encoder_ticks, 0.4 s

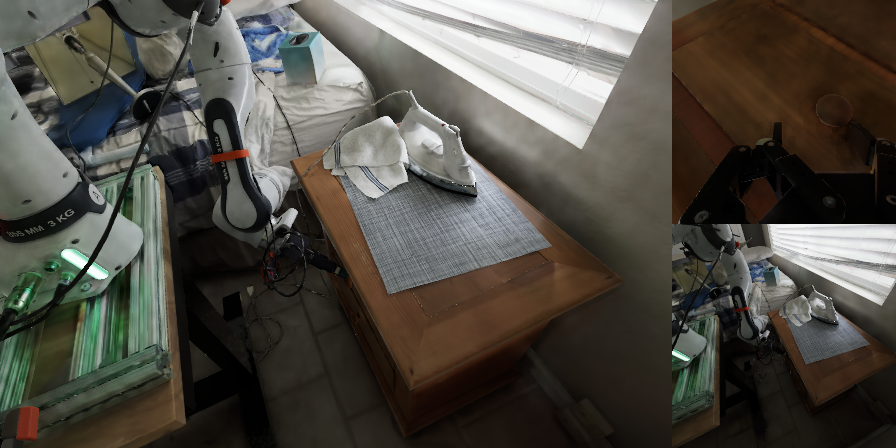R joints 42 82 -15 -116 -117 130 150, 402 -50 123, 64 -55 -53, 1 70 -71, 65. Camera 280 -503 815, 18 65 -74, 91 -39 -12
2523,2981,1878,732,715,3525,3754,65

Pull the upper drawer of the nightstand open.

2466,3026,1901,792,688,3512,3743,65
